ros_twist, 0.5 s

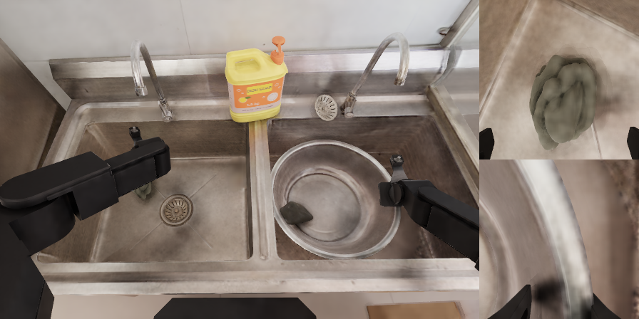R 448 -480 96, 33 -18 -93, -6 -98 17, 34. L 541 284 110, 12 46 -88, 50 -79 -35, 94. Camera 154 -41 836, 50 1 -87, -1 -100 -2

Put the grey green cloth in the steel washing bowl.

right_twist: {linear: {x: 0.000, y: 0.000, z: 0.000}, angular: {x: 0.00, y: 0.00, z: 0.00}}
right_gripper: {position: 0.029}
left_twist: {linear: {x: 0.003, y: 0.010, z: -0.017}, angular: {x: -0.05, y: 0.00, z: 0.10}}
left_gripper: {position: 0.095}
